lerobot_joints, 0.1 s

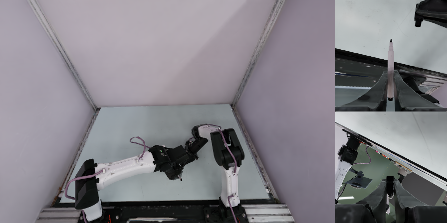R joints 13 122 77 -67 -47 20, 244 -118 60, -41 66 -63, -43 -75 -51, 11. L joints -66 106 90 -58 -7 -98, 156 -83 132, 21 -20 -96, 52 -81 28, 8. Camera -86 -54 864, 68 2 -74, -1 -100 -3
{"right_j1.pos": 12.7, "right_j2.pos": 122.4, "right_j3.pos": 77.1, "right_j4.pos": -67.2, "right_j5.pos": -47.1, "right_j6.pos": 20.2, "right_grip.pos": 13, "left_j1.pos": -66.1, "left_j2.pos": 106.3, "left_j3.pos": 89.5, "left_j4.pos": -58.0, "left_j5.pos": -6.6, "left_j6.pos": -98.2, "left_grip.pos": 9}

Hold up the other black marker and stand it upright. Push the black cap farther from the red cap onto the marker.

{"right_j1.pos": 13.8, "right_j2.pos": 117.7, "right_j3.pos": 76.2, "right_j4.pos": -71.2, "right_j5.pos": -49.7, "right_j6.pos": 22.1, "right_grip.pos": 0, "left_j1.pos": -66.7, "left_j2.pos": 103.3, "left_j3.pos": 90.9, "left_j4.pos": -55.3, "left_j5.pos": -7.8, "left_j6.pos": -99.5, "left_grip.pos": 0}
